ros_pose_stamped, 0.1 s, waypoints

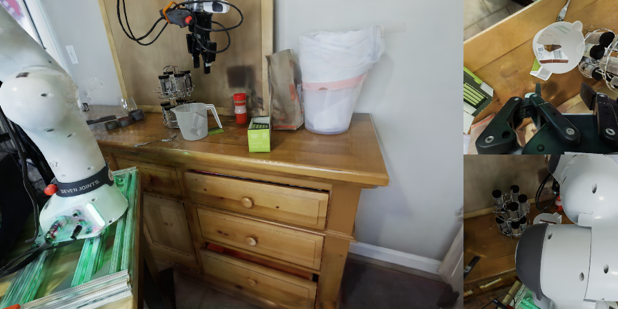R 390 222 259, -7 25 -97, -32 91 26, 61. Camera 220 -598 344, 26 85 -46, 94 -33 -9
pose: {position: {x: 0.3899, y: 0.2217, z: 0.2587}, orientation: {x: 0.168, y: -0.977, z: -0.129, w: 0.016}}
gripper: {position: 0.0609}

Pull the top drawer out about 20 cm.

pose: {position: {x: 0.3877, y: 0.0952, z: 0.1787}, orientation: {x: 0.186, y: -0.964, z: -0.191, w: -0.003}}
gripper: {position: 0.0601}
